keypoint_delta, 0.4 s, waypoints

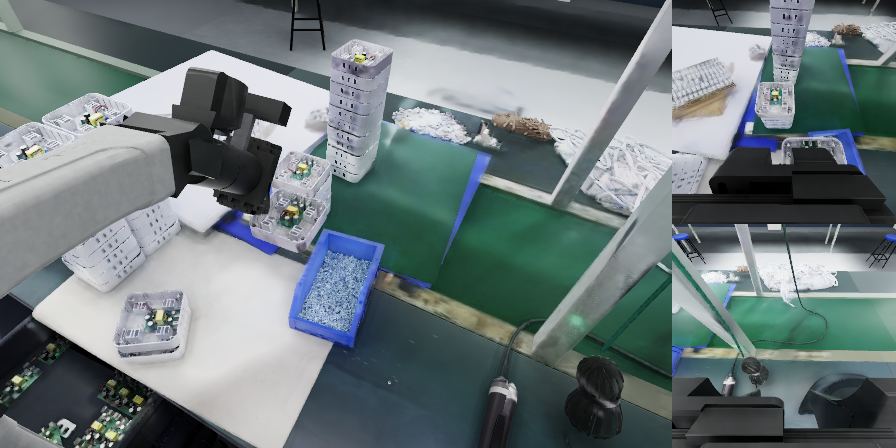R 416 356 76, 33 66 67, 89 1 -45, 74. L -107 422 421, 28 72 63, 91 0 -41, 2. Camera 585, 1 73 68, 100 -2 0

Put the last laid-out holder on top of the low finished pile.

R500500500500501500500501500 L470477599499497503507498499
